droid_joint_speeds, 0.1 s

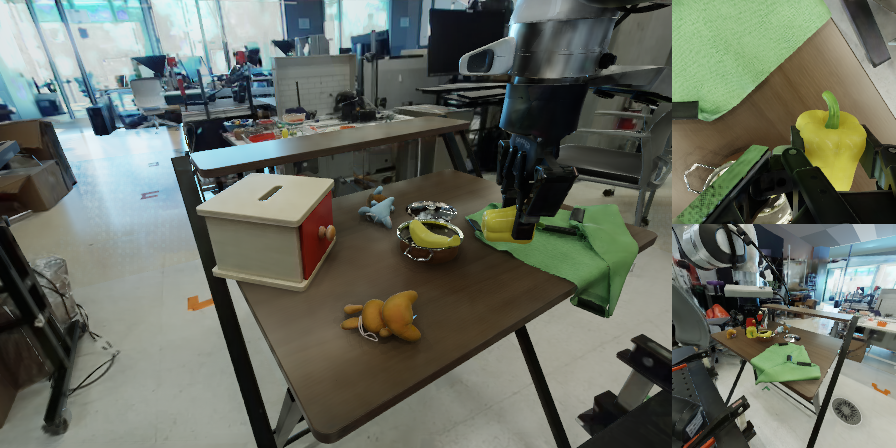R joints 19 23 -6 -131 4 154 -51, 516 118 84, 0 -1 -100, -88 47 0, 42. Camera 252 458 279, 84 -31 -45, -37 -93 -4

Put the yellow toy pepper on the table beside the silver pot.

[0.19, 0.16, -0.03, 0.01, 0.04, 0.15, 0.48, 0.98]
